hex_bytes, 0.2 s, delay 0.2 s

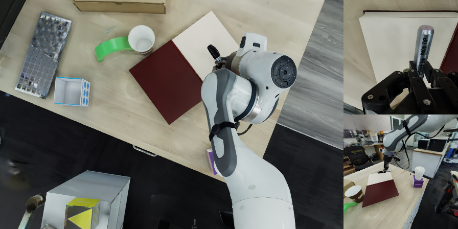R 166 923 208, -22 94 28, -81 -2 -59, 20. Camera 1026, 0 100 4, 100 0 0

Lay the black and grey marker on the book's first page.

8017FE85C80480580BFFE
